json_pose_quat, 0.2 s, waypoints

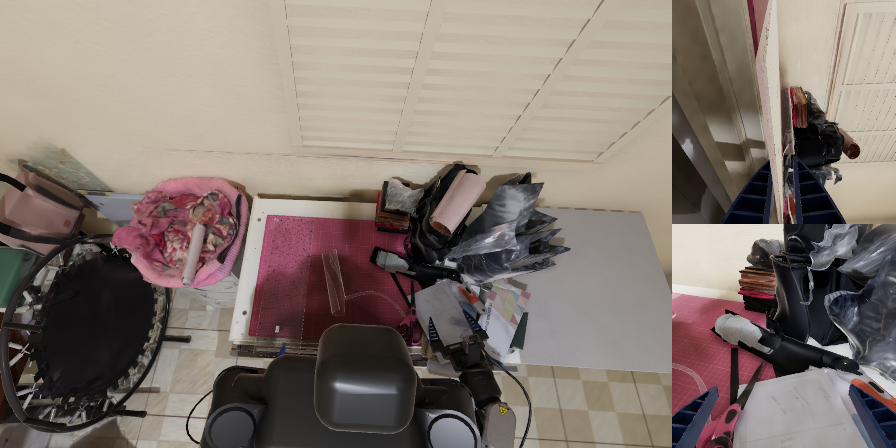R 237 -324 121, 93 25 -28, 26 -96 3, 102. L 124 183 12, 95 -30 3, -3 0 100, 14. Camera 53 21 1173, 42 1 -91, 5 -100 1
{"right": {"position": [0.237, -0.324, 0.121], "rotation": [0.070, -0.791, -0.114, -0.597], "gripper": 0.102}, "left": {"position": [0.124, 0.183, 0.012], "rotation": [0.578, 0.564, 0.411, 0.423], "gripper": 0.014}}

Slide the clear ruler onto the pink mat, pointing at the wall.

{"left": {"position": [0.126, 0.173, -0.001], "rotation": [0.581, 0.571, 0.405, 0.414]}}
